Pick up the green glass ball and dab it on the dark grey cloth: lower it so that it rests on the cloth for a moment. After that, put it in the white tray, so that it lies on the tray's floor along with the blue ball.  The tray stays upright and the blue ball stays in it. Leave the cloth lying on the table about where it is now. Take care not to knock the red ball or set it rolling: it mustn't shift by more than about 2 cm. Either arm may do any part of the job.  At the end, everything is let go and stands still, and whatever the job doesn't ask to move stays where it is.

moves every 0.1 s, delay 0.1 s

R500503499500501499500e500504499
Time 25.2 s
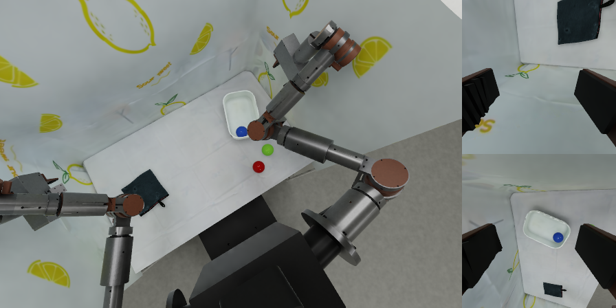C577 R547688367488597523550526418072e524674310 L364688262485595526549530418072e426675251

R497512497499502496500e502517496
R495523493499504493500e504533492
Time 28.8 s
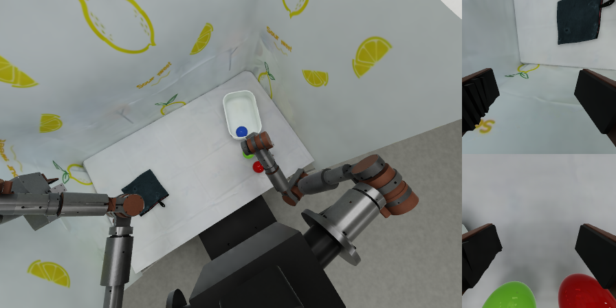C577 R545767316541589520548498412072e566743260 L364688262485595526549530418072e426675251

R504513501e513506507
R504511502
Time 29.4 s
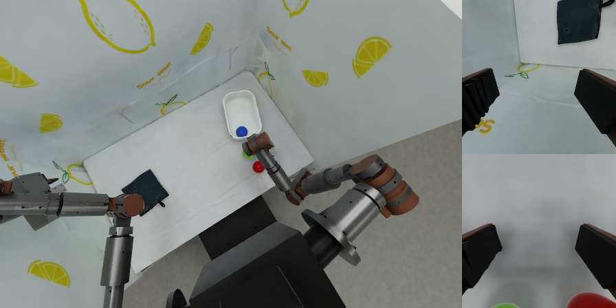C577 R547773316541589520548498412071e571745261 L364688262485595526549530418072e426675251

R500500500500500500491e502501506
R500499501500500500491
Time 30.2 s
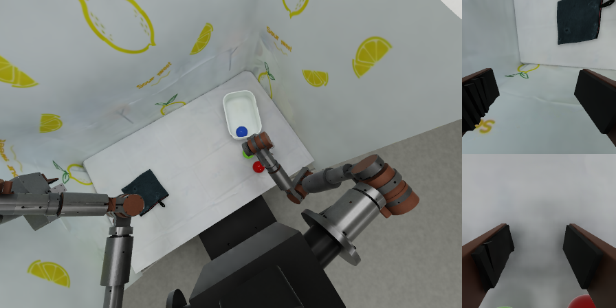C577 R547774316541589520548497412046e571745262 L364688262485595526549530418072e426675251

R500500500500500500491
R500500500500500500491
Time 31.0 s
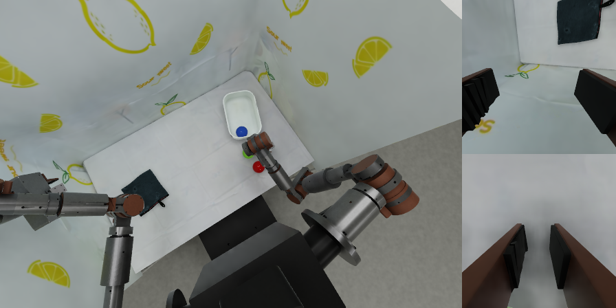C577 R547774316541589520548497412020e571745262 L364688262485595526549530418072e426675251

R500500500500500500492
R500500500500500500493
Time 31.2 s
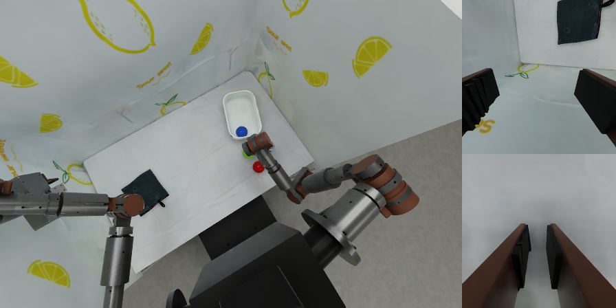C577 R547774316541589520548497412014e571745262 L364688262485595526549530418072e426675251

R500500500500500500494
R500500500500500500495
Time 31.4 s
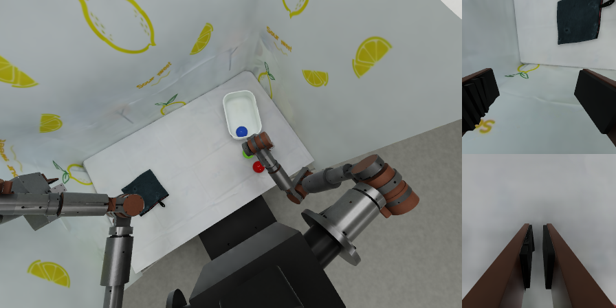C577 R547774316541589520548497412007e571745262 L364688262485595526549530418072e426675251

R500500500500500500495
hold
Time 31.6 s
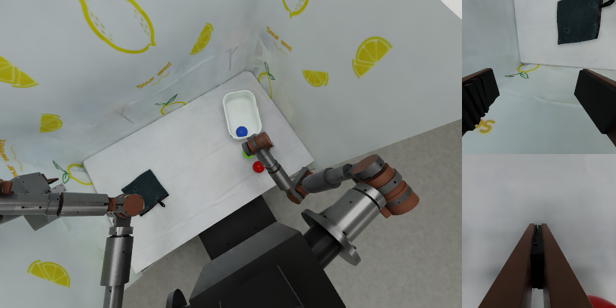C577 R547774316541589520548497412000e571745262 L364688262485595526549530418072e426675251

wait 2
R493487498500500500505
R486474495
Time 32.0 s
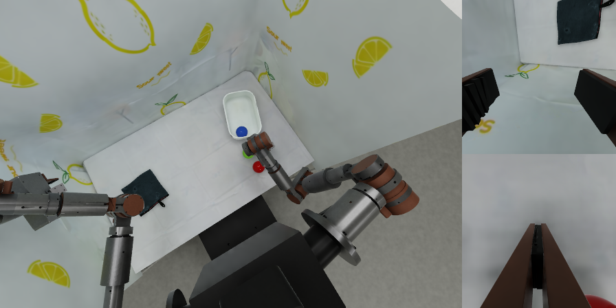C577 R547773316542589520547497412000e571745262 L364688262485595526549530418072e426675251

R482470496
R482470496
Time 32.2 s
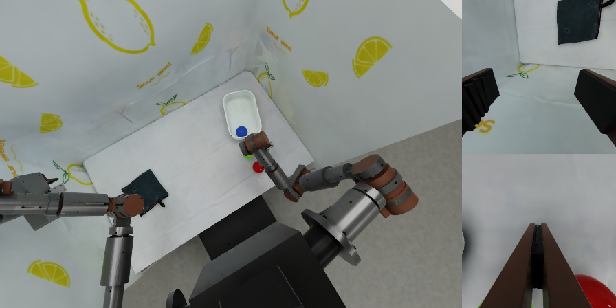C577 R544767315542589519547497412000e567743264 L364688262485595526549530418072e426675251

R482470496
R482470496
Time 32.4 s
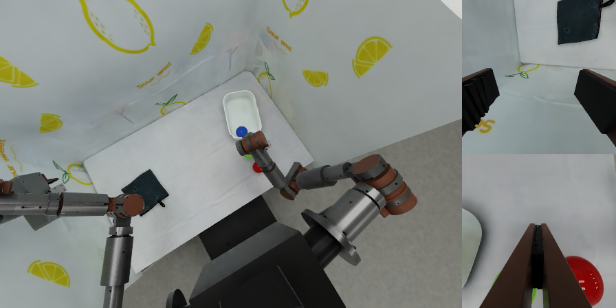C577 R541760314542589520547497412000e562741266 L364688262485595526549530418072e426675251

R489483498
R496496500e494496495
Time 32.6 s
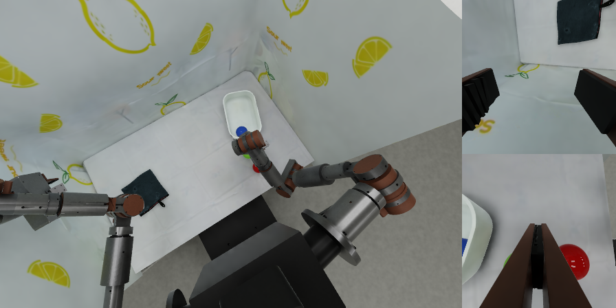C577 R537755313541589520547497412000e558738268 L364688262485595526549530418072e426675251

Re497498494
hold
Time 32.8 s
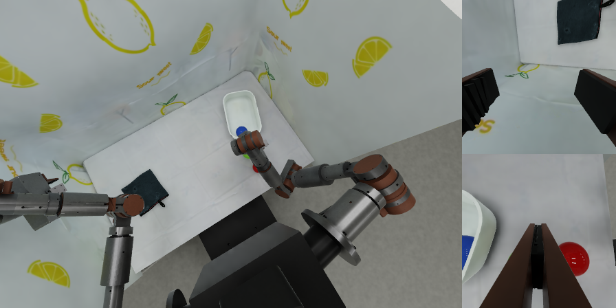C577 R537754313541589520547498412000e557738267 L364688262485595526549530418072e426675251

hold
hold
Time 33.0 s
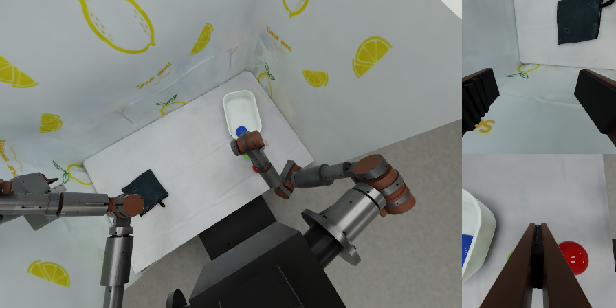C577 R536754313541589520547498412000e557737267 L364688262485595526549530418072e426675251

R500500500500500500540
R500500501500500500540
R500500500500500500540
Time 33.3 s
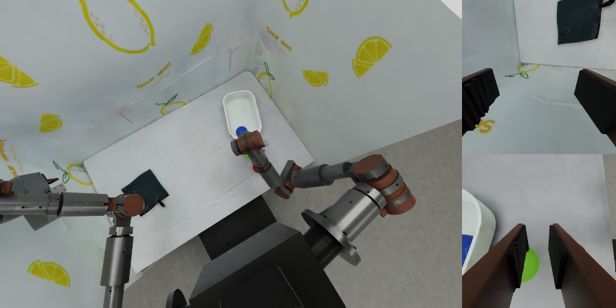C577 R537754313541589520547498412030e557737267 L364688262485595526549530418072e426675251

R500500500500500500532
R500500500500500500517
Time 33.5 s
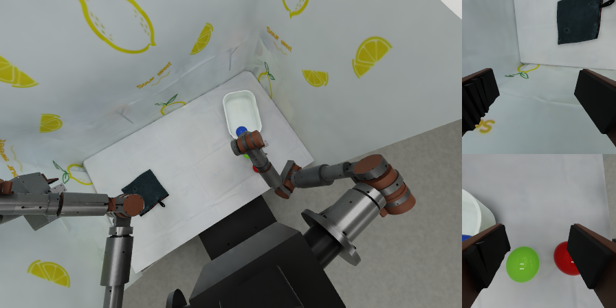C577 R537754313541589520547498412055e557737267 L364688262485595526549530418072e426675251

hold
hold
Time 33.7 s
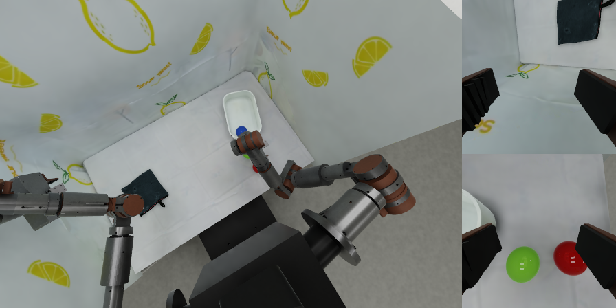C577 R537754313541589520547498412072e557737267 L364688262485595526549530418072e426675251

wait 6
R499500500499498500500e500500501
R497502501496494501500e500500502
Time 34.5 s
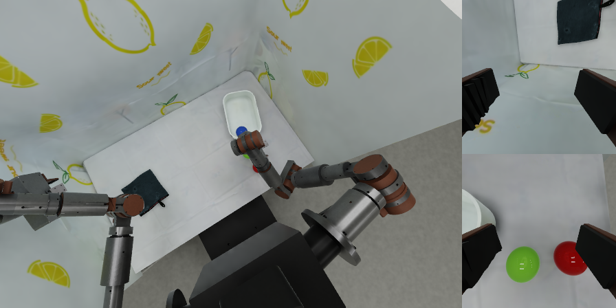C577 R537754313541589520548498412072e557737267 L364688262485595526549530418072e426675251

R493503501492488502500e499500503
R490504500489482503500e499500504
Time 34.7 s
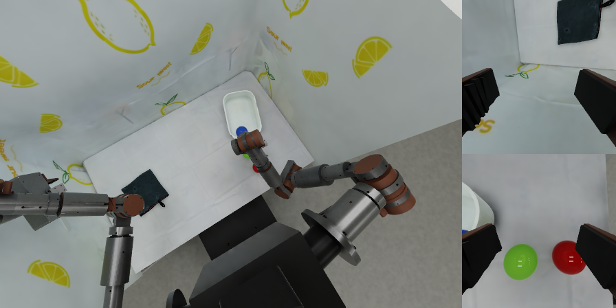C577 R535755313539590518554494416072e557737267 L364688262485595526549530418072e426675251

R487504500488478505500e499500504
R485504501488475506500e499500505
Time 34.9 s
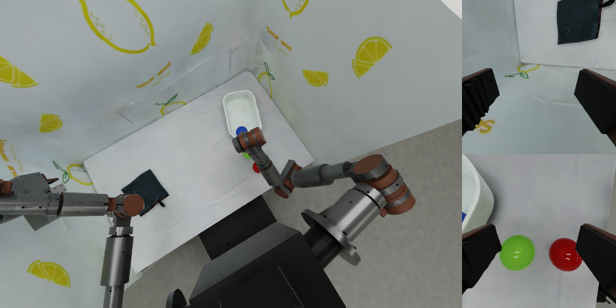C577 R533756313534593516566488426072e556737268 L364688262485595526549530418072e426675251

R485503501488473506500e499500505
R485501500489473507500e499499506
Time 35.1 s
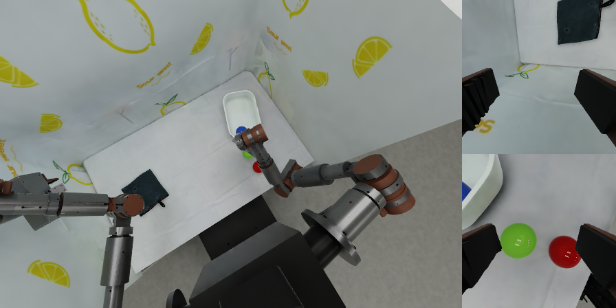C577 R530757313527596513581485443072e556737269 L364688262485595526549530418072e426675251

R485500500490474507500e499499506
R486500500492476507500e499499505
